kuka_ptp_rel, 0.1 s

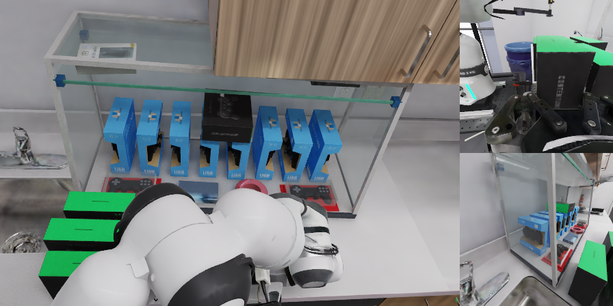R joints -58 31 -7 -111 34 67 17, 280 -239 92, 8 98 -19, 100 -8 -1, 60. Camera -122 -204 923, 69 -14 -71, -10 -99 10

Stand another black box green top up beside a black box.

PTP_REL {A1 -0.02, A2 0.23, A3 0.02, A4 -0.02, A5 0.06, A6 0.20, A7 -0.08}
GRIP(20.6)
